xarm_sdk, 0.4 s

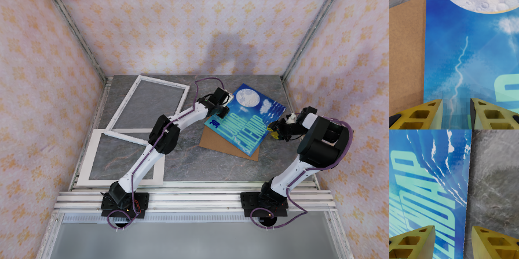R 336 -400 35, 37 43 -82, -54 -62 -57, 30. L 482 -164 30, 48 -46 -75, -69 -72 0, 24. Camera -112 3 852, 49 0 -87, 0 -100 0
right.set_servo_cartesian([336.3, -400.3, 35.3, -145.5, 0.0, -41.1])
right.set_gripper_position(271)
left.set_servo_cartesian([481.8, -164.3, 29.8, 179.8, -41.6, -43.8])
left.set_gripper_position(218)

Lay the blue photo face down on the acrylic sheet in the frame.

right.set_servo_cartesian([341.9, -404.7, 24.6, -143.9, -0.1, -41.7])
right.set_gripper_position(275)
left.set_servo_cartesian([483.1, -166.4, 20.2, 179.8, -42.6, -43.8])
left.set_gripper_position(215)
